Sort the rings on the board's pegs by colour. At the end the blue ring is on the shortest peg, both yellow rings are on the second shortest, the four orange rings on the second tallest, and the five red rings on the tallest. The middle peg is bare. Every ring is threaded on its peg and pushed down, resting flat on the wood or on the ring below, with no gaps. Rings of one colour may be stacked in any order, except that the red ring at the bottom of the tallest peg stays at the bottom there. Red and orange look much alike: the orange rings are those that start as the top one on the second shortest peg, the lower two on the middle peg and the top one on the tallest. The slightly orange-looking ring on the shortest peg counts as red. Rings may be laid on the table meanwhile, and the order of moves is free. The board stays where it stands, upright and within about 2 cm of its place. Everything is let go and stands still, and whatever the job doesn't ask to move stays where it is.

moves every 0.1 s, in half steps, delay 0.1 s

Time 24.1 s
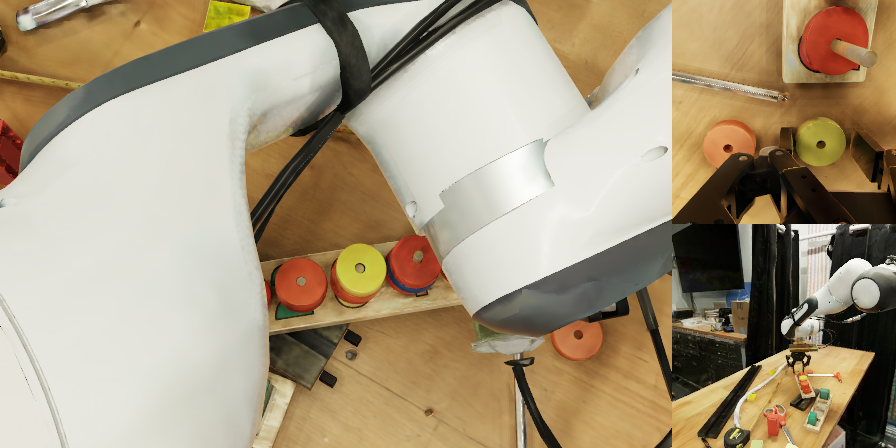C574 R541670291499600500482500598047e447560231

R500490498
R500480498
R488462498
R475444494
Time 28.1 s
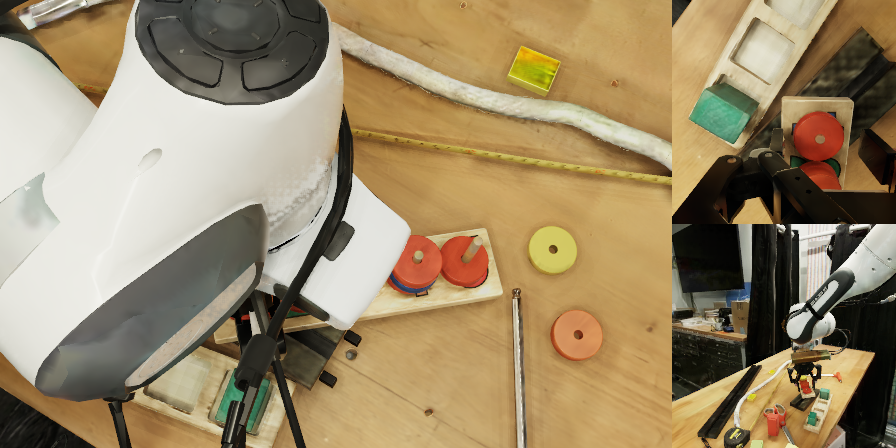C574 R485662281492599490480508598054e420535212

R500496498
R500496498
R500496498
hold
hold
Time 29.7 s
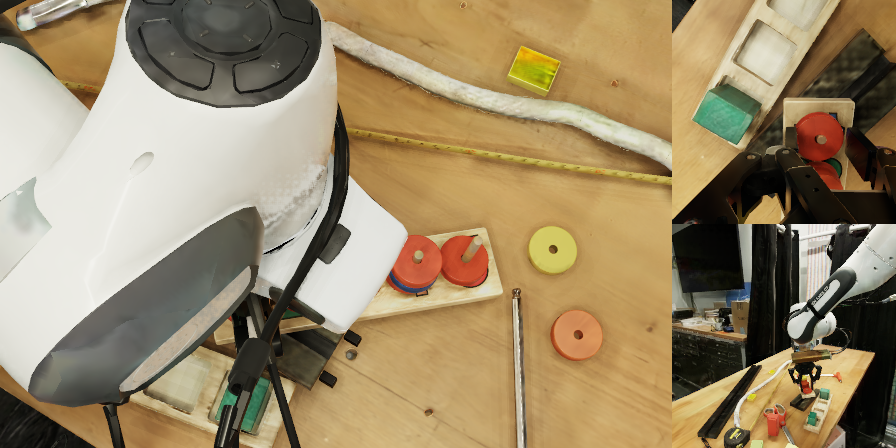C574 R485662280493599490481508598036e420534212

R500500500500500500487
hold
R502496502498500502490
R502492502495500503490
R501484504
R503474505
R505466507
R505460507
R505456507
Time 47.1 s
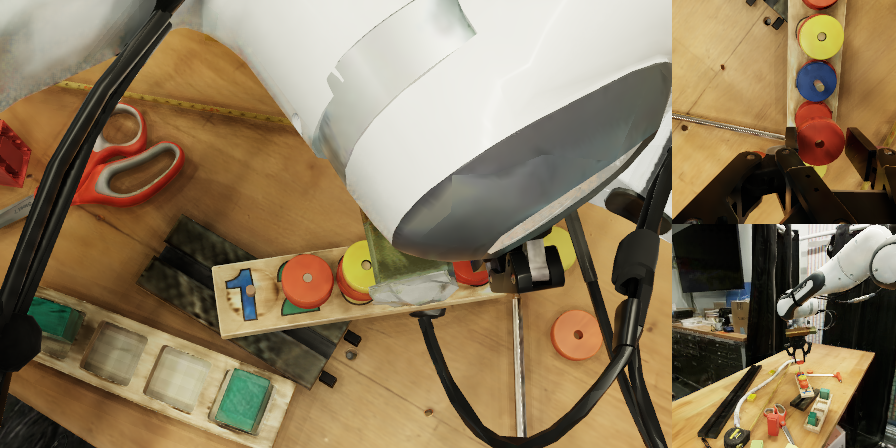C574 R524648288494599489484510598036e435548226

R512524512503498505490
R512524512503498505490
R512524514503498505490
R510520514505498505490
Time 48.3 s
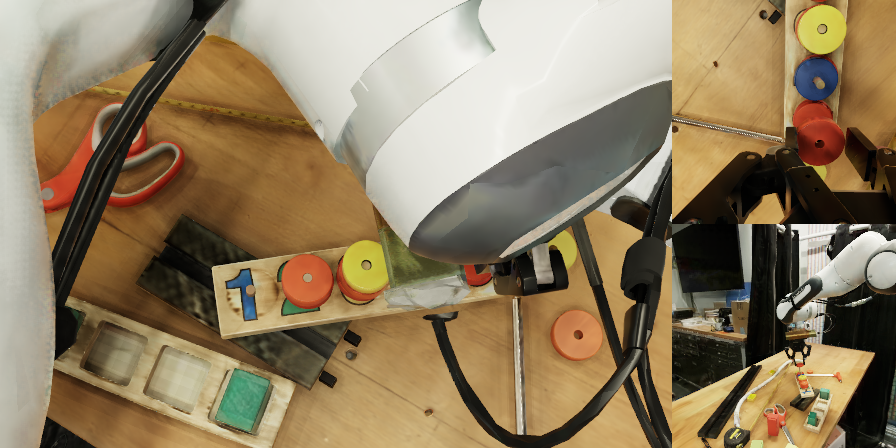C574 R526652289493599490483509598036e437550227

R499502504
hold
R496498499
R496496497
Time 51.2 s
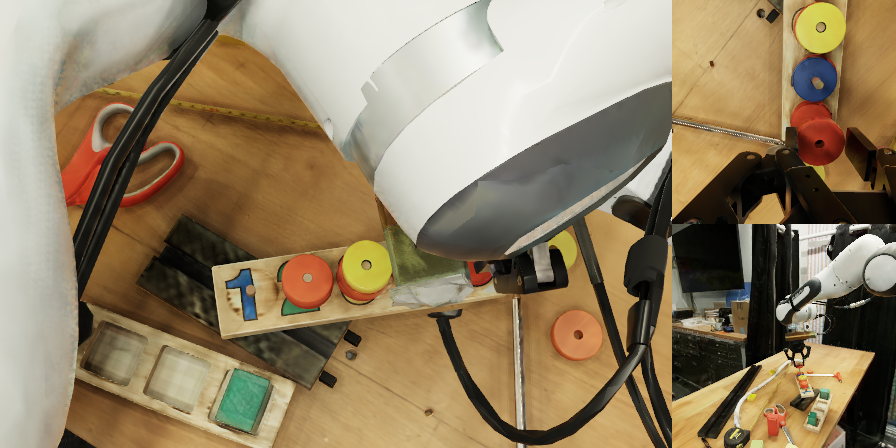C574 R526654289492599489483509598036e438551228

R502504502
hold
hold
hold
hold
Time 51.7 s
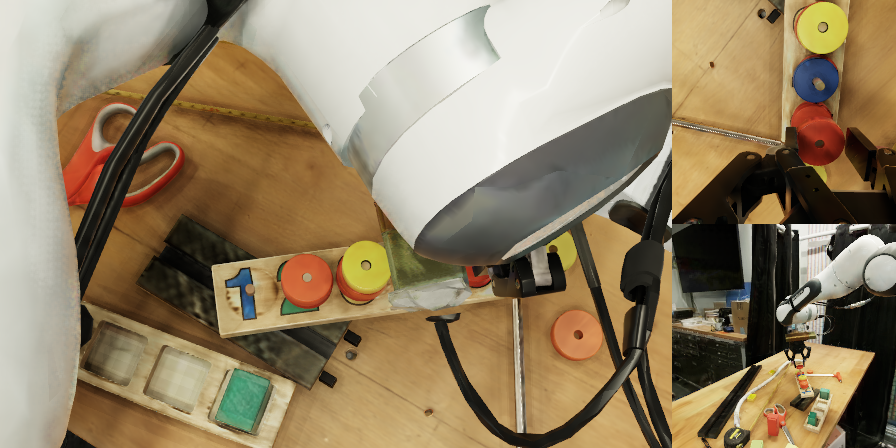C574 R525654289492599489483509598036e438551228

hold
hold
R498504500500502500490
R498506498
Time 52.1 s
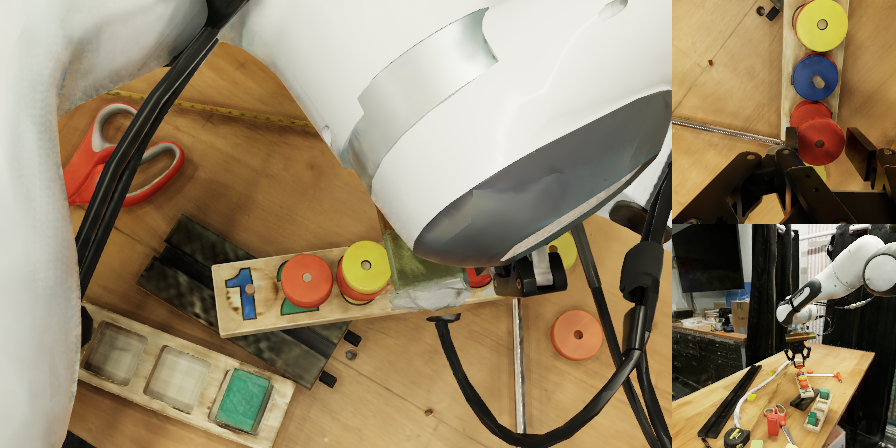C574 R526655289493599490483509598036e438551228

R498514498
R498518498
R498518500
R498518500
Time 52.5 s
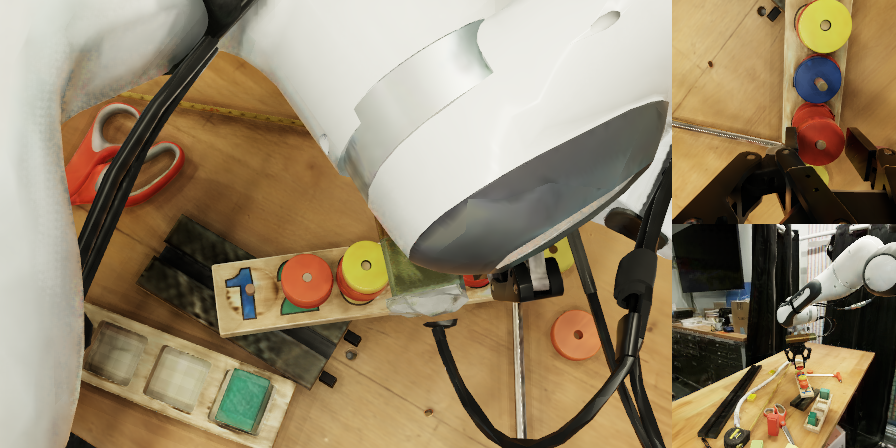C574 R526656288493599489483509598036e438551228

R498520502
R500520502
R500520502
R500520502
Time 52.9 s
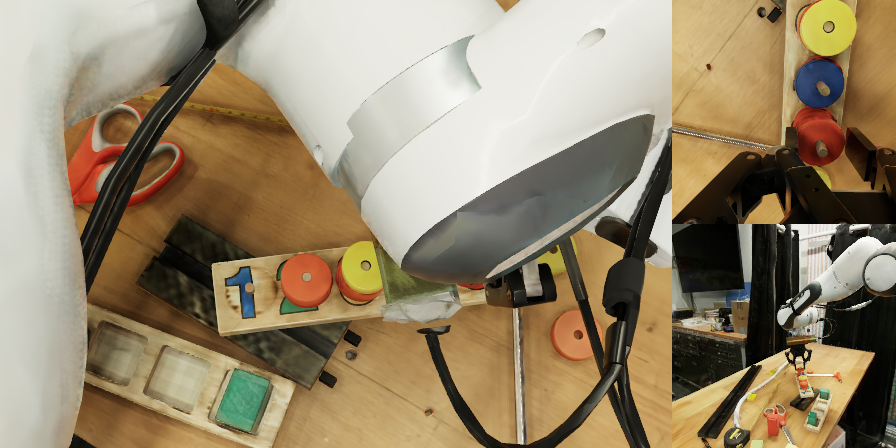C574 R525658288493599490483509598036e438551228

R502516502
R501512504
R503510505
R503508505
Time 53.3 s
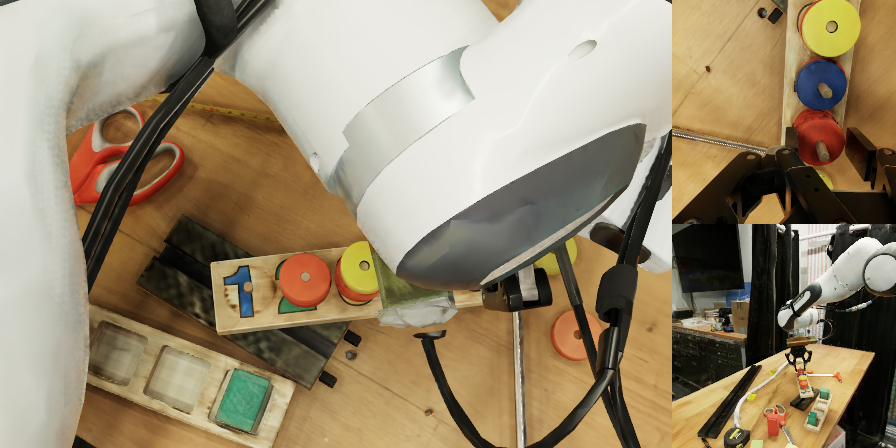C574 R525659288493599490483509598036e438551228

R503508505
R503508505
R503508505
R505504505
R506502503
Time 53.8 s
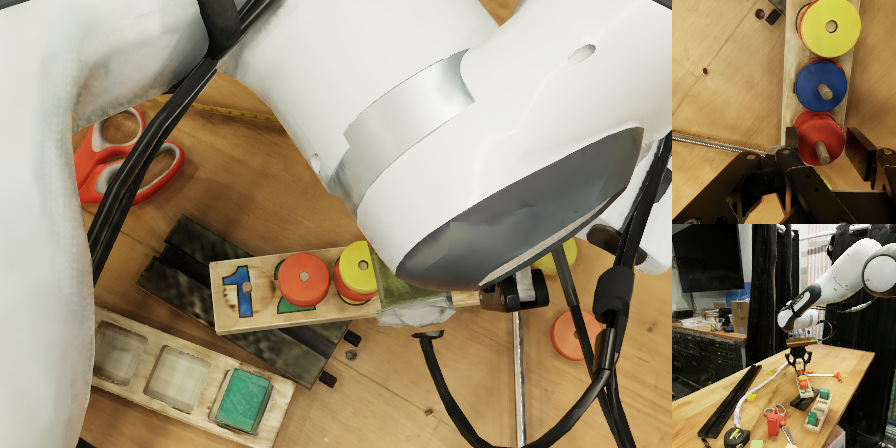C574 R524660288492599490484509598036e438551228

R506498503
R506498503
R504498503
hold
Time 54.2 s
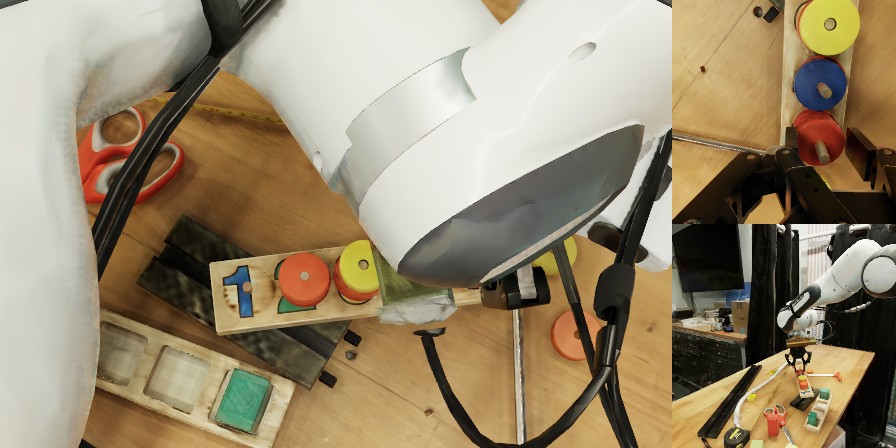C574 R525660288492599490484509598036e438552229

hold
hold
hold
hold
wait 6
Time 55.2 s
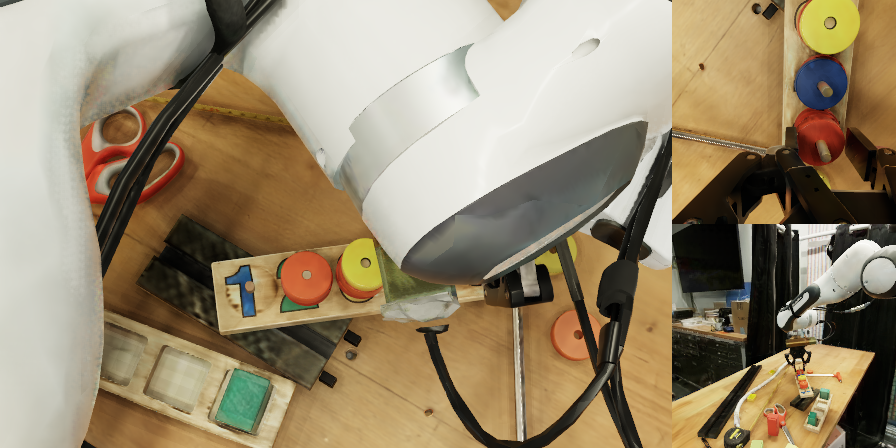C574 R525660288493599490484509598036e439552229

hold
R500500500500502500518
R500500500500502500518
R500500500500500500518
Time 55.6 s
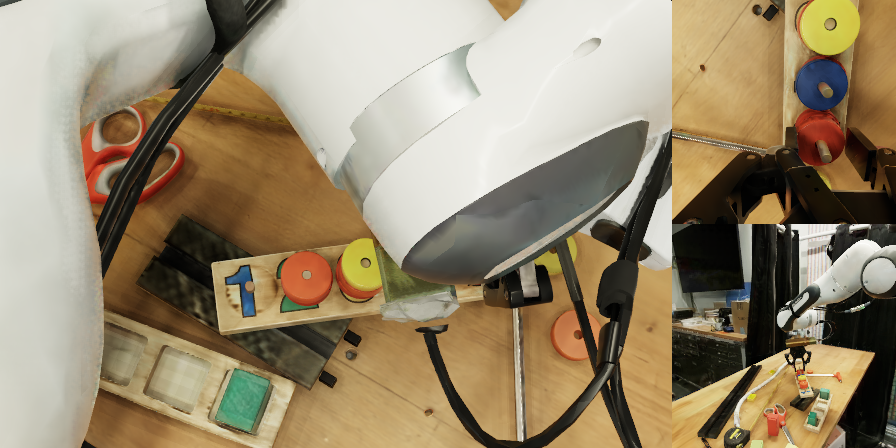C574 R525660288492599490484509598039e439552229

R500500500500500500511
R500492500
R500484500
R488472500
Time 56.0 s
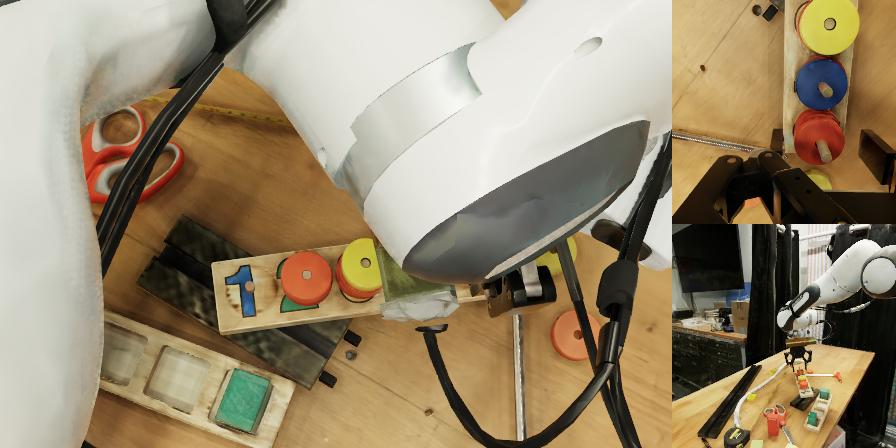C574 R525660288492599490485509598054e438552229

R474462500
R458476495
R449490492
R446506483
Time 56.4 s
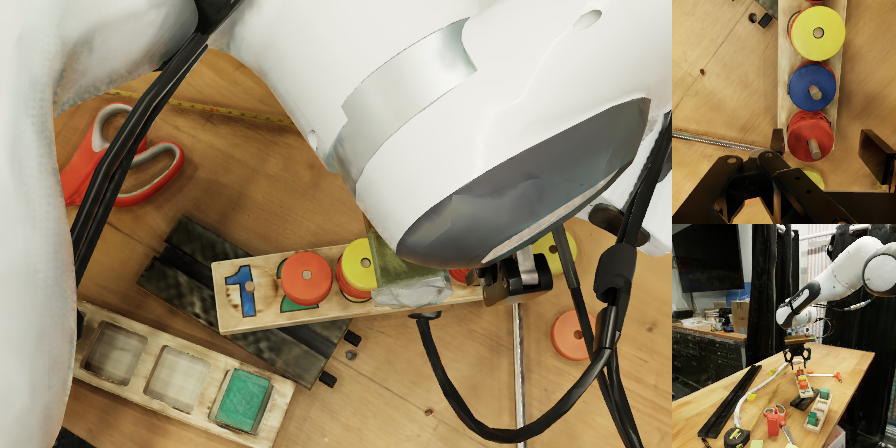C574 R523657290492599490485509598054e437551228

R451512480
R463512480
R477512482
R485512483
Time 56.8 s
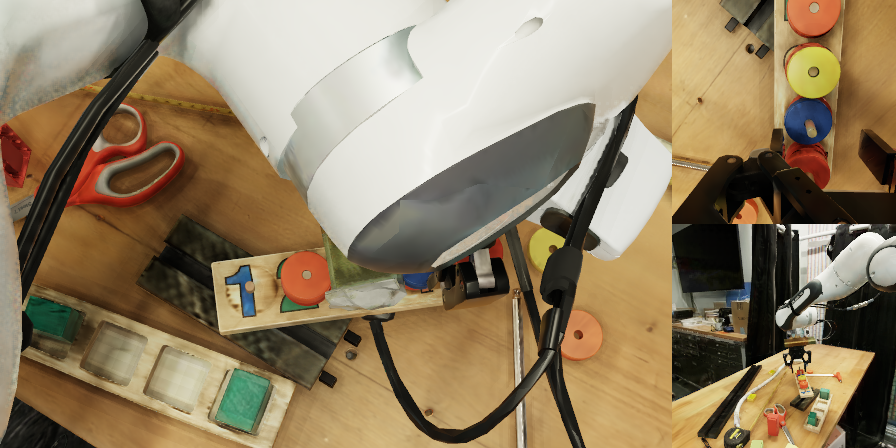C574 R517659289490599489485509598054e435549228

R490514484
R492516487
R492516489
R493512491
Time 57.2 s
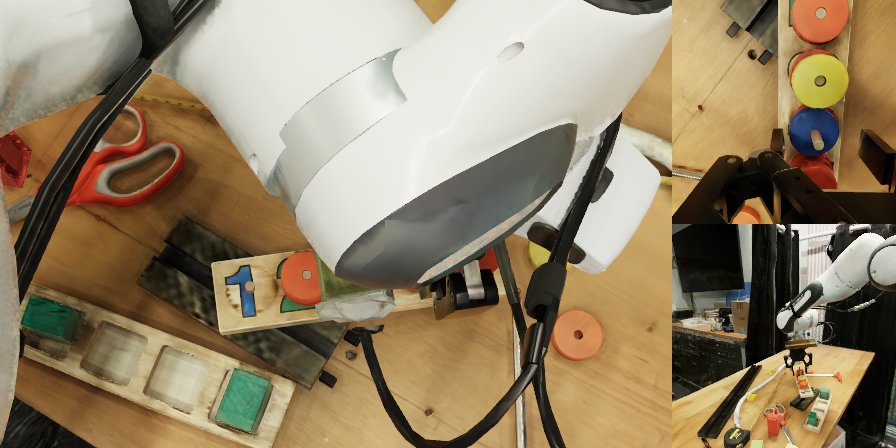C574 R516661288490599489485509598054e435548227

R493508493
R495504495
R495502495
R495500495
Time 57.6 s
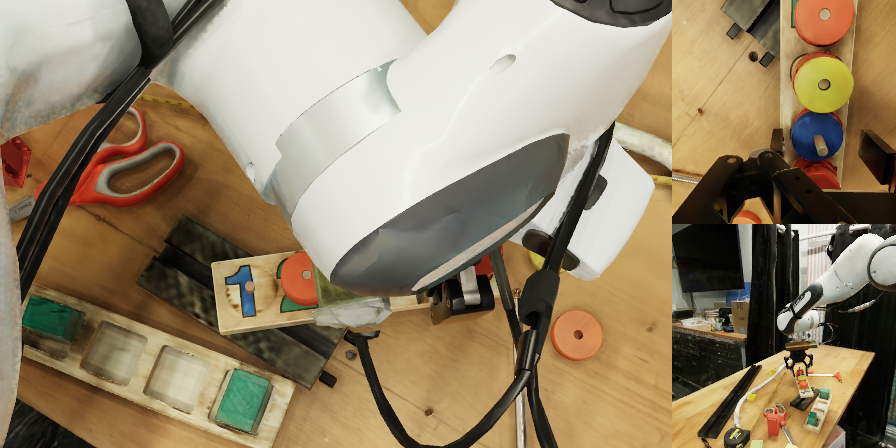C574 R516662287490599489485510598054e435548227

R497500495
R495500495
R495496493
R497494493
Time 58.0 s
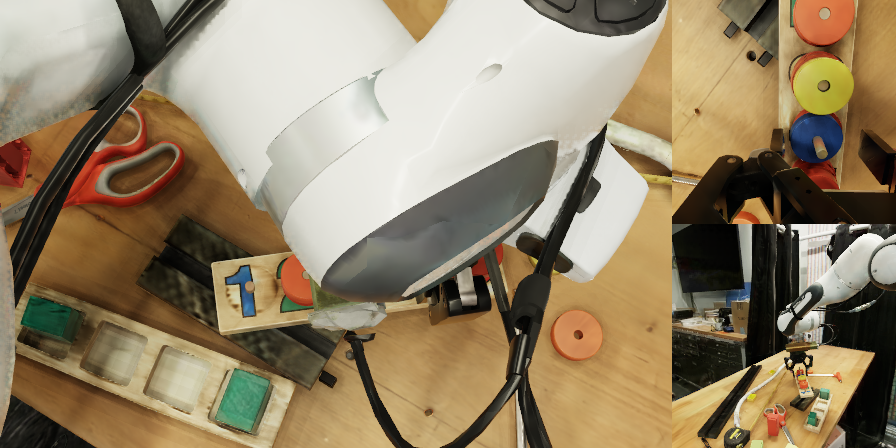C574 R516663287492599490485509598054e434548227

R499494496
hold
hold
hold
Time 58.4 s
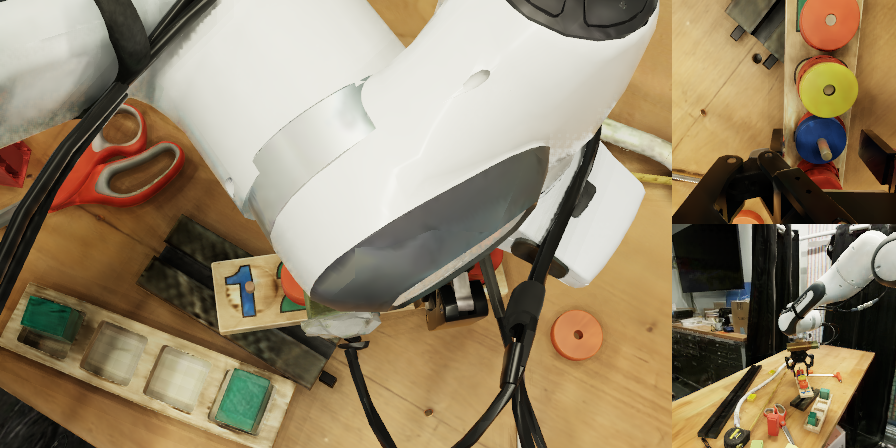C574 R516662287492599490484509598054e433547226

R502504502
R502504502
R500502500500502500469
R498498498500502500469
R498498498500500500471
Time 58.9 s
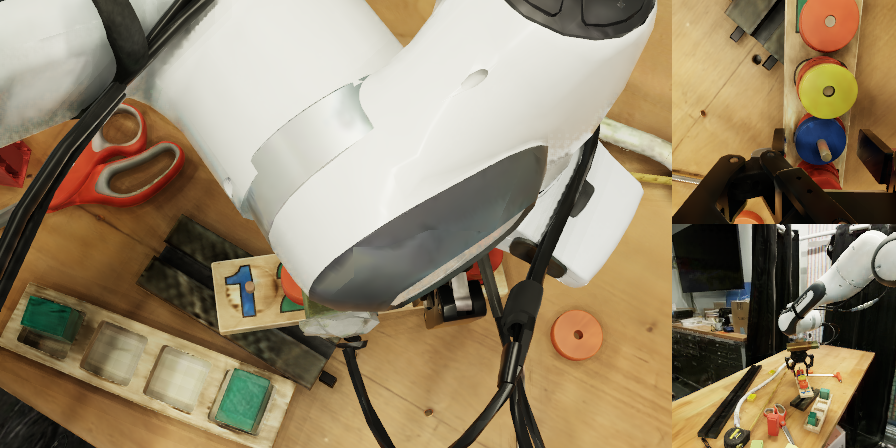C574 R515662287492599490485509598048e433547226

R498498498500500500480
R498498498500500500487
R498498498500500500487
R498498498500500500487
hold
R500494500
R500490502497500504490
R500482502
R500474502
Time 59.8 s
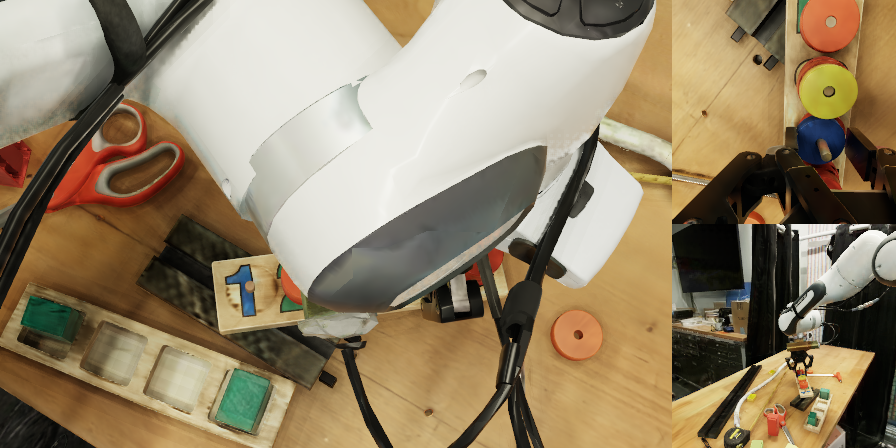C574 R515662286493599490485509598036e433547226

R501464504
R503456505
R503454505
R505452505
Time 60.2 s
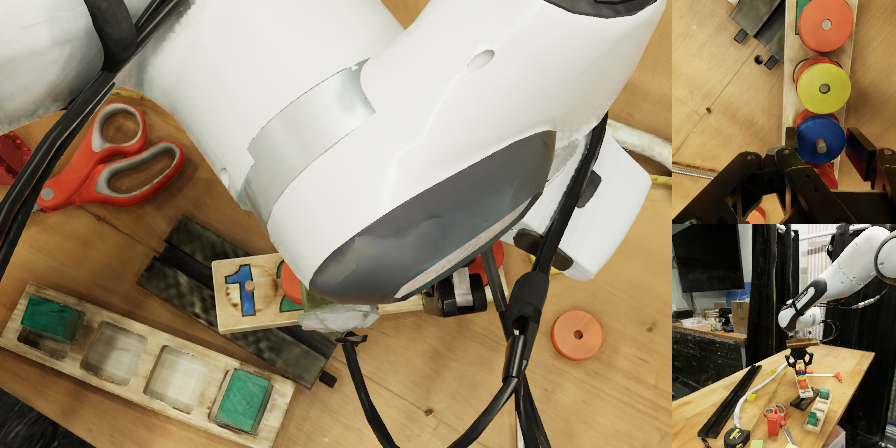C574 R515658287492599490485509598036e433546225

R505454505
R505456505
R506456503
R508456503
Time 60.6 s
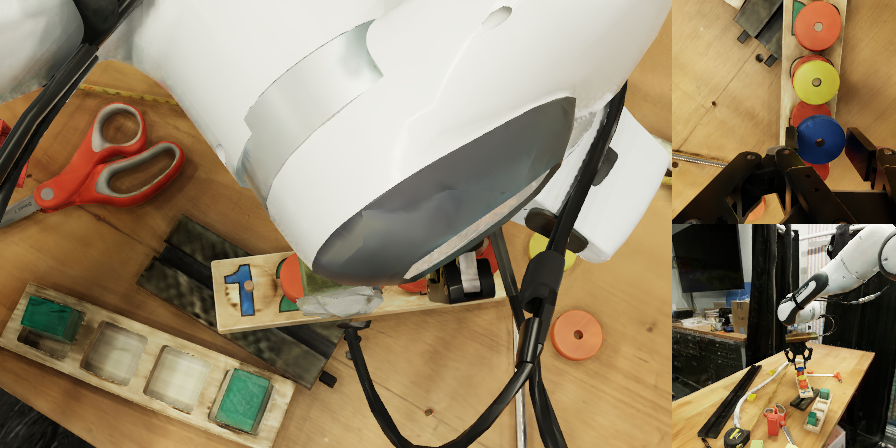C574 R515652288492599490485509598036e432544223

R496458501500500502490
R484460501
R456466495
R429472490498500502490
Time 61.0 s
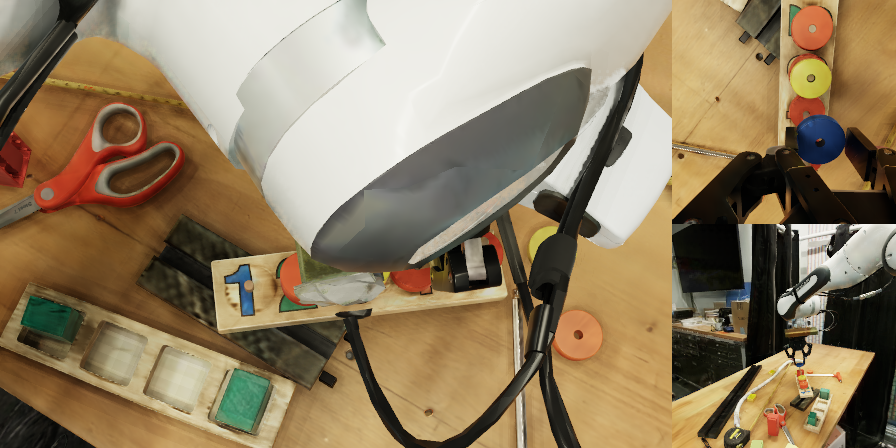C574 R515646288493599491485508598036e430543222

R407482485
R396490481
R406496480
R410506479
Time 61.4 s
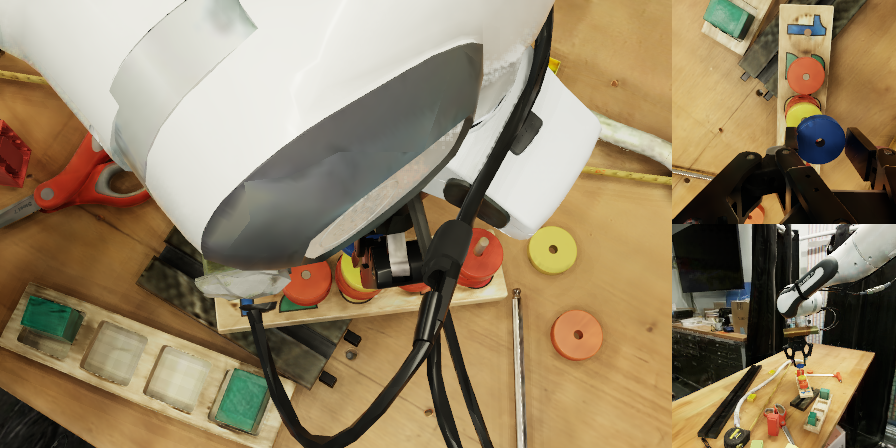C574 R505644288492599489485510598036e426539218

R411516477
R416520478
R436532481
R456538485
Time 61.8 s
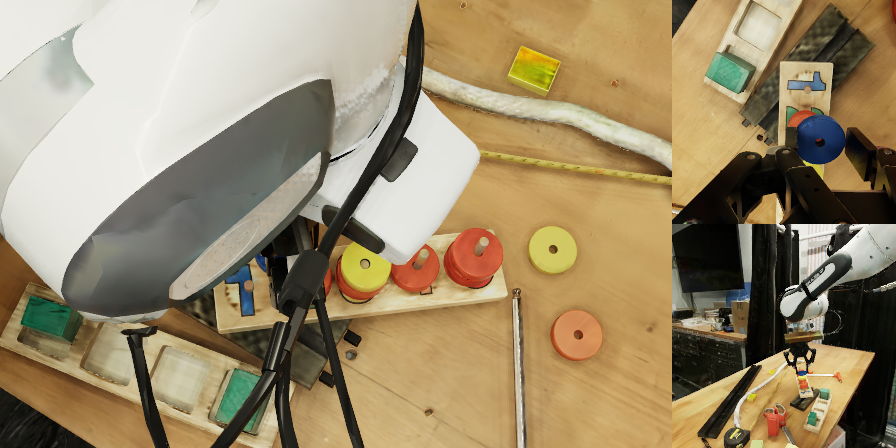C574 R490646285492599489484510598036e420534211

R474540488
R486538490
R491530494
R494522499
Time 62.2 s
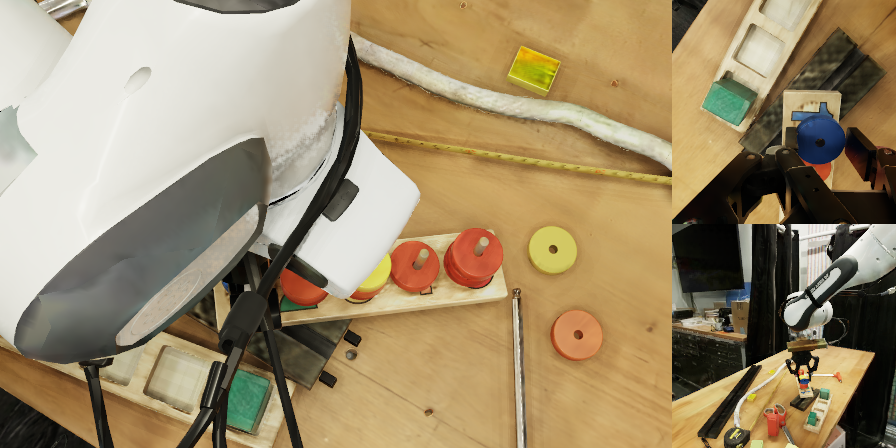C574 R485653283492599489484510598036e419533210

R498518502
R499516504
R501518504
R503518507
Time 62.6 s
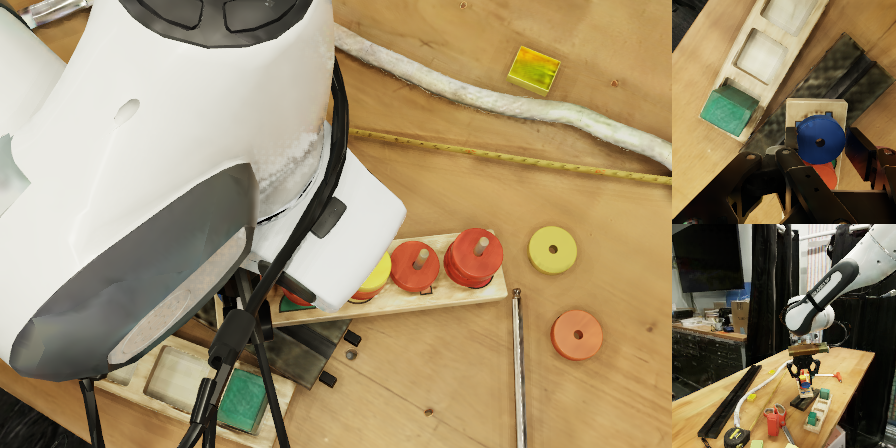C574 R484655282492599489484509598036e418533210

R503518507
R505514507
R507512509
R507508509
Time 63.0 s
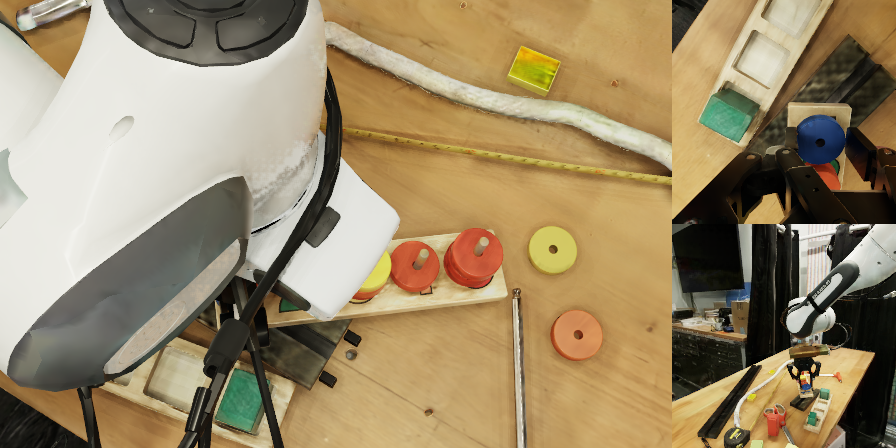C574 R484657281493599489484509598036e418533210

R508506511
R506506511
R506506511
R507506509
R507504509
R507502509
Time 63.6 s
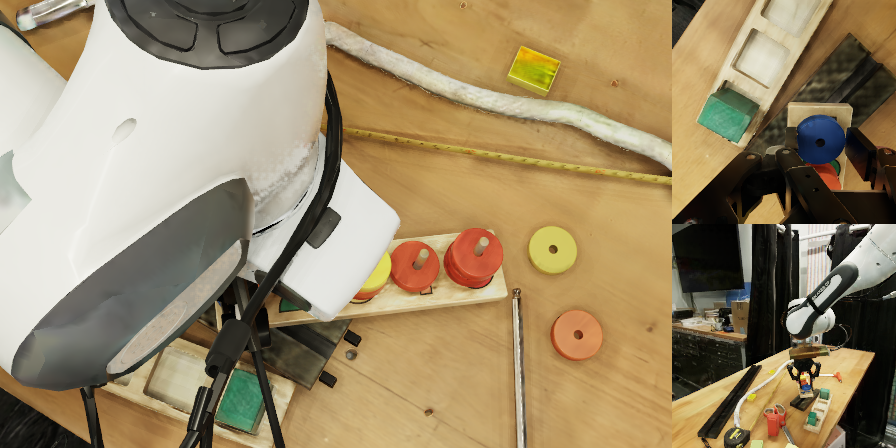C574 R484658281493599489484509598036e419534211

R505500507
R503498505
hold
hold
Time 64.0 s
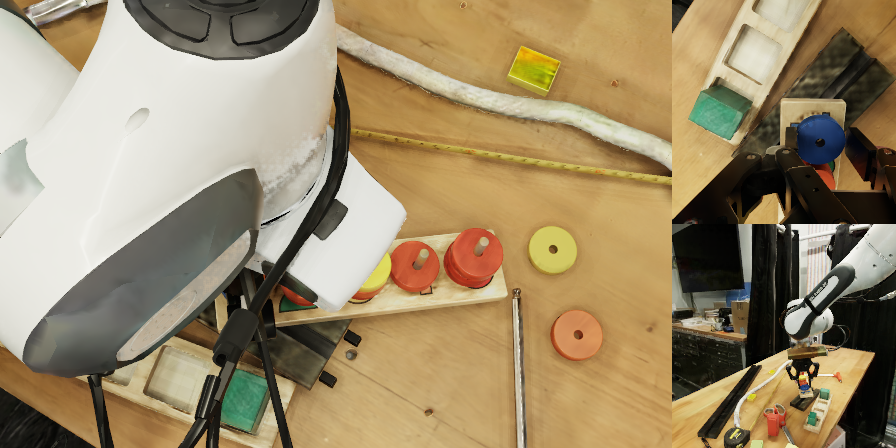C574 R485658283493599490485509598036e419534212

R499498496
R499498496
R497498495
R497498495
R497498495
R496498497
hold
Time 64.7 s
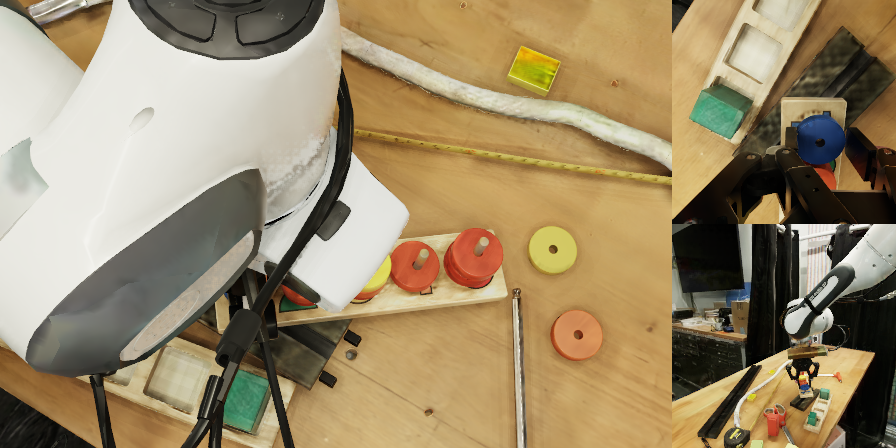C574 R485658283492599490485509598036e419534212

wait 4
R500502500
R502504500500502500490
R502504500
R502504500
R502504500
R500504500
R500504500
R500504500
R500504500
R500504500
R500504500
hold
hold
hold
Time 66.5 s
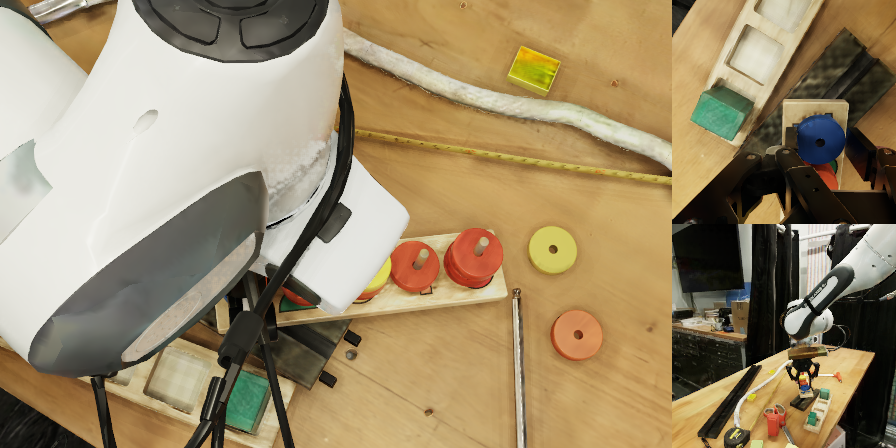C574 R485659282492599489485509598036e419534212

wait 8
R502500502
hold
hold
hold
hold
hold
R500506500
R498512498
R498512498
R498510498
R496506497
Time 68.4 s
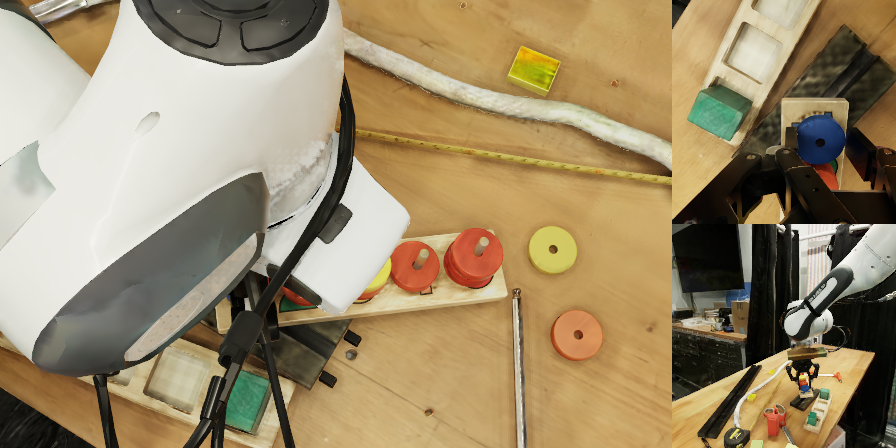C574 R485660283492599489486509599036e420535213

R496504497
hold
hold
hold
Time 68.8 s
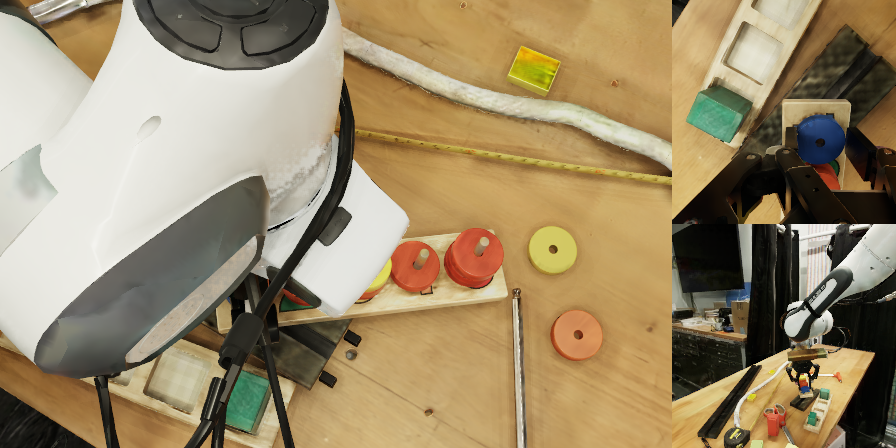C574 R485660282492599489486510599036e420535213

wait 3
R501500496
R501502492
R501504492
R501506492
R503504494
R503502494
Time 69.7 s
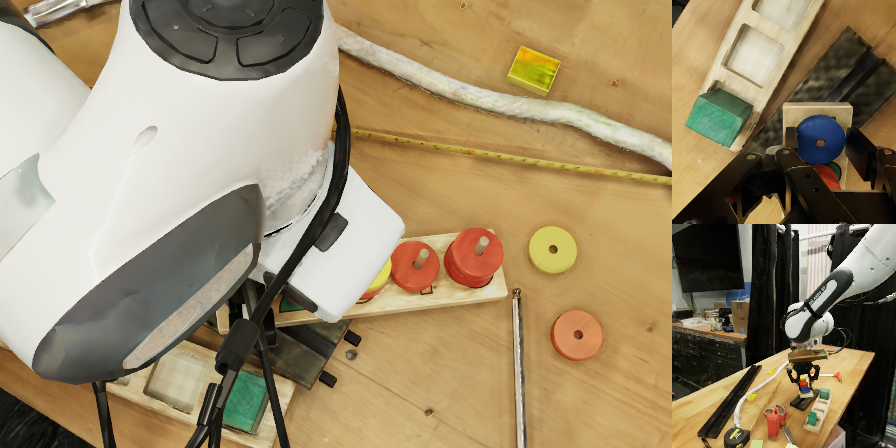C574 R485661282492599489486509599036e420535213

R503500494
R503500494
R503500494
R503500494
R503498494
R503498496
R503498496
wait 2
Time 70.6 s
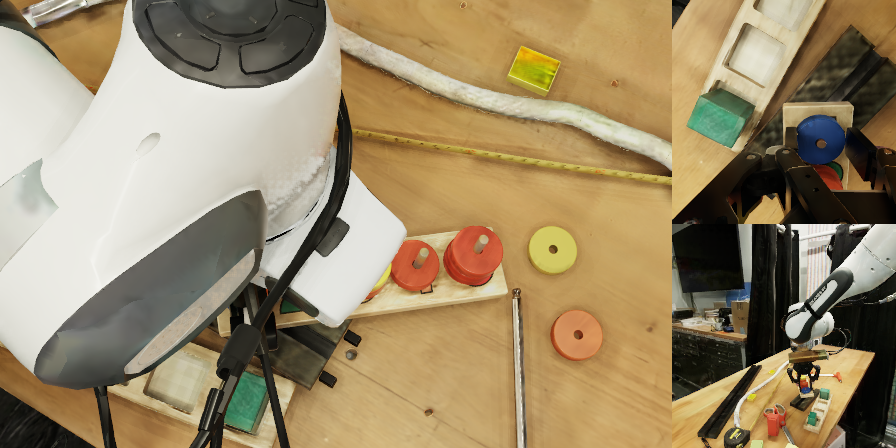C574 R485662282492599490486509599036e420535213

hold
R500498500502500500518
R500498500502500500518
R498498500502500498518
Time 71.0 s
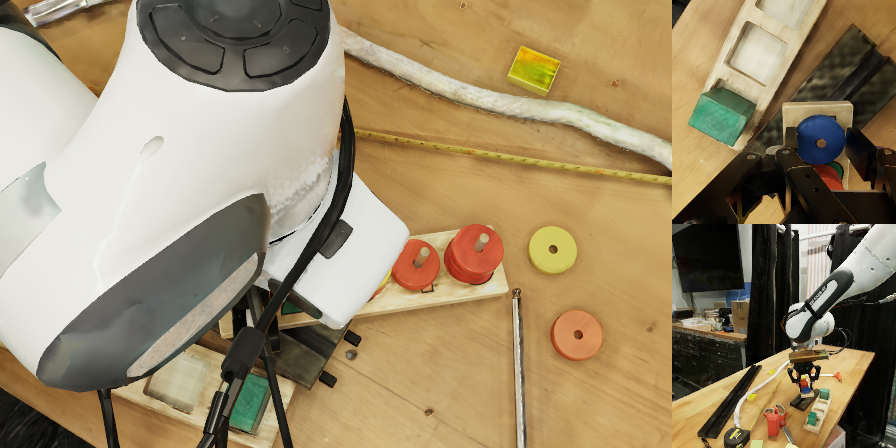C574 R485662281492599490486509599039e420535213

R498498500500500498511
R500490502
R502482502
R513470506
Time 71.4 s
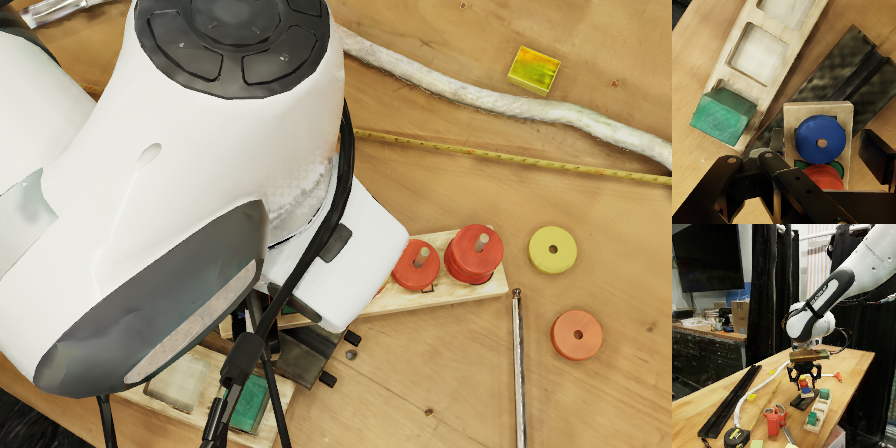C574 R485661281492599490486509599054e420534212

R525458508
R555462511
R579468513
R579480513
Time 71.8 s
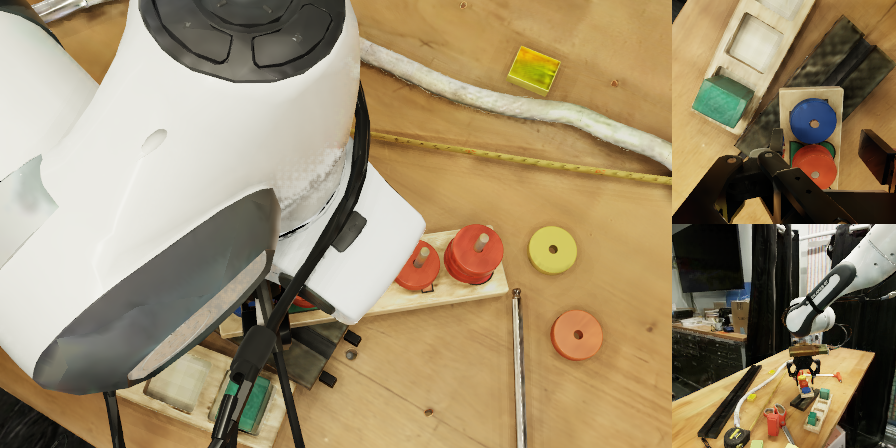C574 R488656283493599493486506599054e420534211

R587498516493498503500
R591514523493498503500
R597522526493496503500
R575522523493498503500
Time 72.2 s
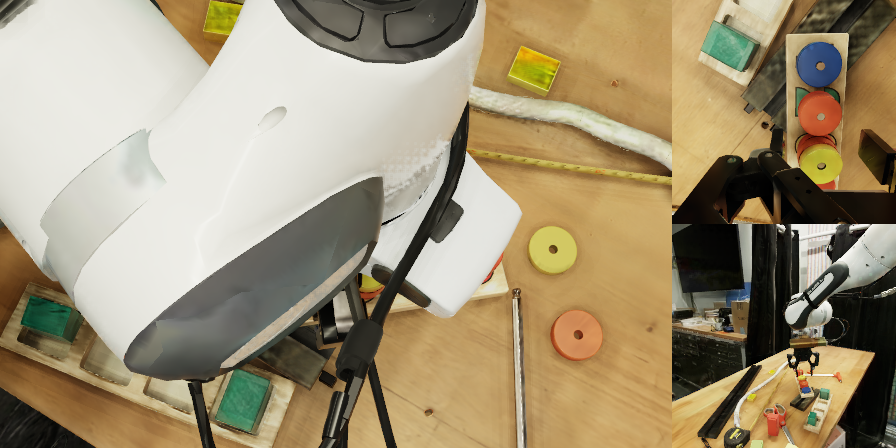C574 R500653283494600493486506599054e423536214

R567532521493498503500
R558536520493498503500
R554536519493498503500
R548536516493498503500
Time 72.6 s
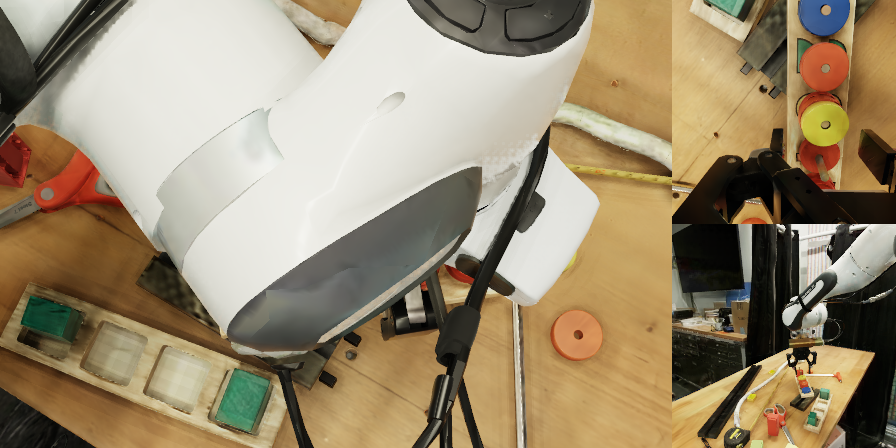C574 R509656285494600493485506599054e428541220

R542532515493498503500
R532526515495498503500
R522524514
R513524510
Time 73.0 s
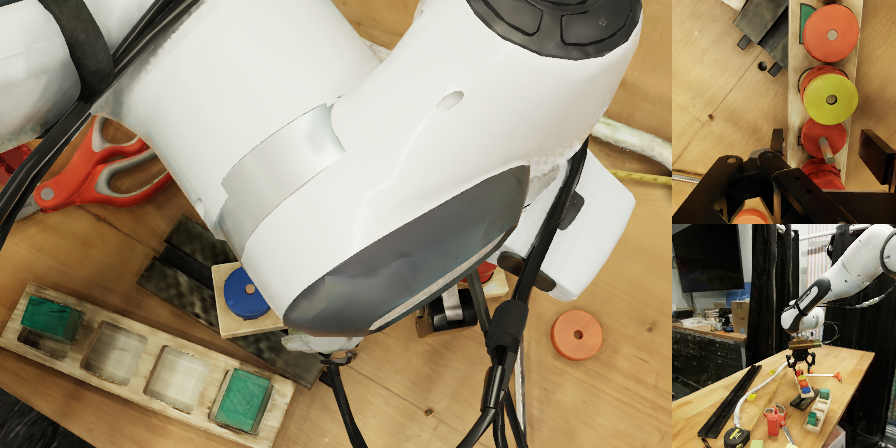C574 R514660285494599492484507599054e432544223

R507526509
R505528509
R507530509
R507528509
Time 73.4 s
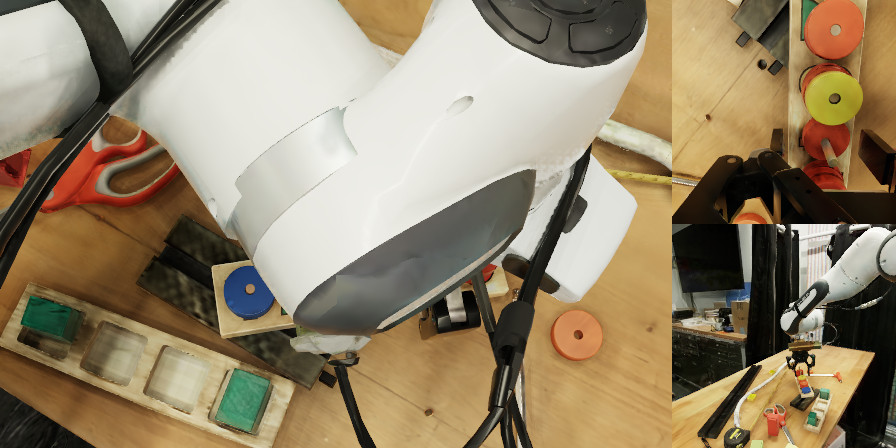C574 R514662285493599491484507598054e432545224

R509522510
R510518512
R510514512
R510512514
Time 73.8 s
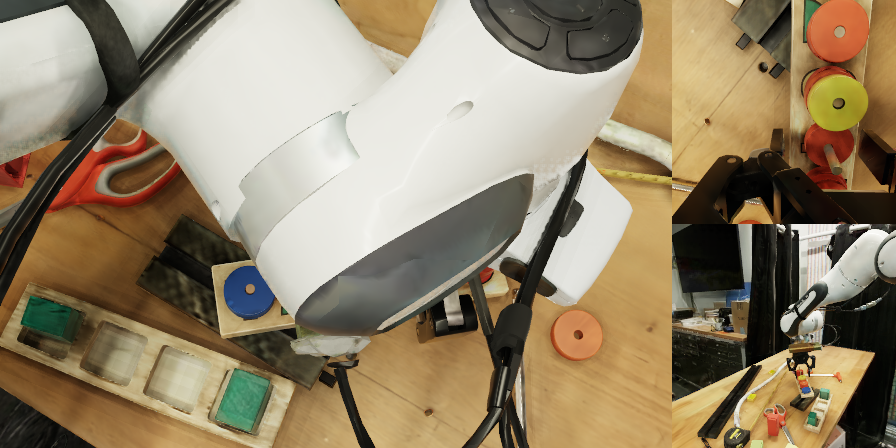C574 R514663285492599491484508598054e433546225

R508512511
R507510509
R505506505
hold
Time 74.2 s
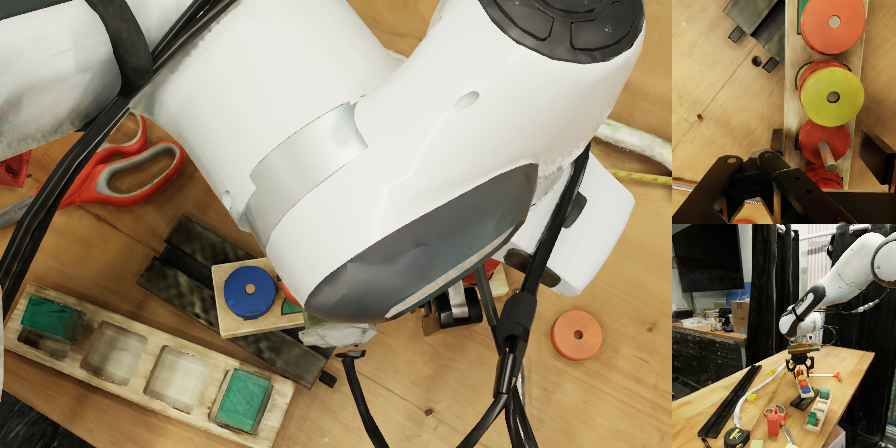C574 R515665286492599490484508598054e434547226

hold
R496496499
R494496499
R494496497
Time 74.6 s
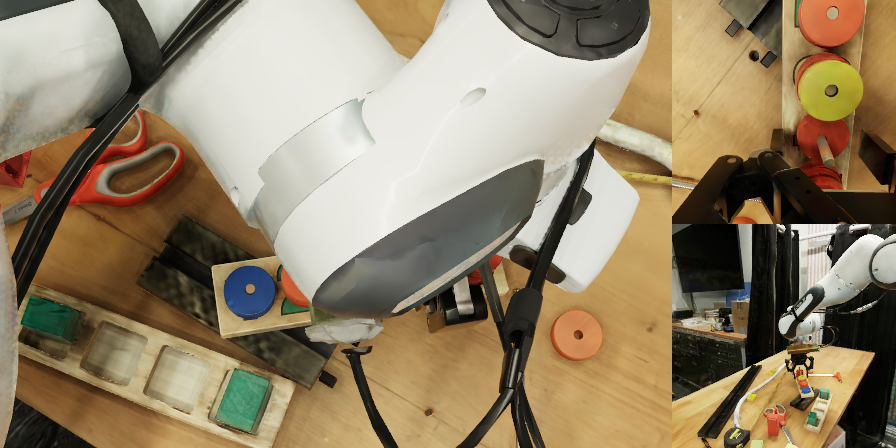C574 R516665287493599490484508598054e434548227

R494496497
R494496497
R494496497
R494496497
R494496497
R496498497500502500469
R498500498500502500469
R498500498500502500471
R498500498500502500480
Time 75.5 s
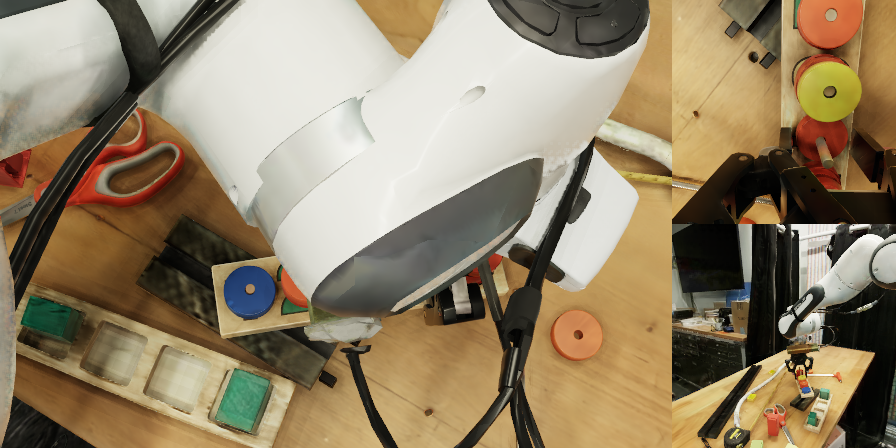C574 R516665287493599490484508598043e434548227

R498500498500502500487
R498502498498500500487
R498502498498500500487
hold
R500496498498500502490
R501492496495500503490
R502484498
R506476501
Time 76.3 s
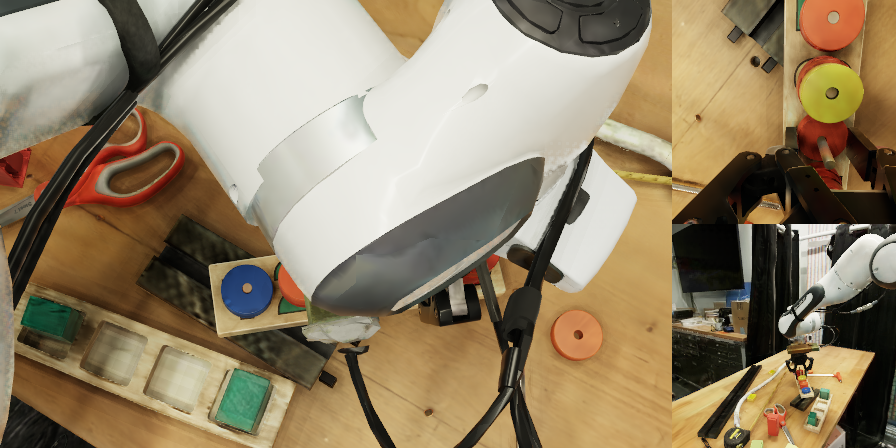C574 R515665286491599490484509598036e434548227

R510466504
R512462502
R512458502
R514458502
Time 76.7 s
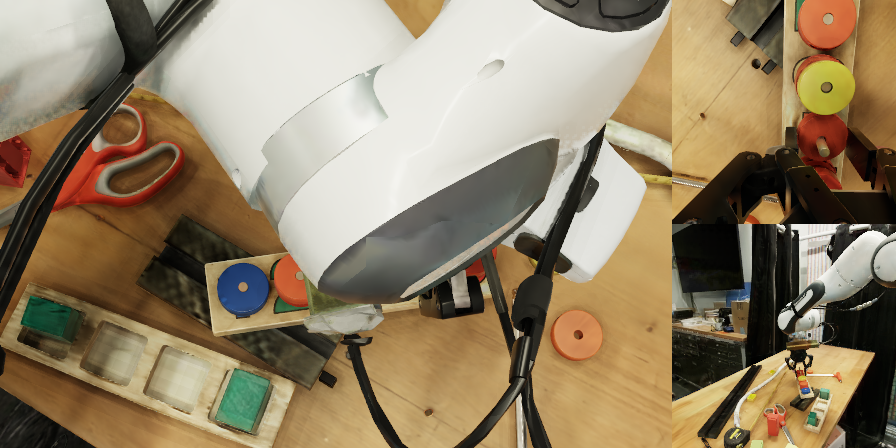C574 R515661287490599490483509598036e434547226

R514458500
R514458500
R514460500
R514460500
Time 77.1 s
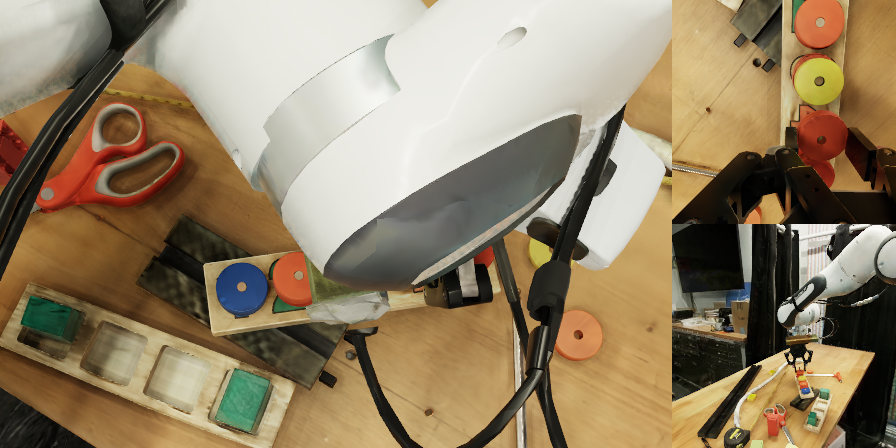C574 R515655288489599490483508598036e433546225

R516460501497502495490
R518460499497502495490
R532462501497502493490
R546464505497500493490
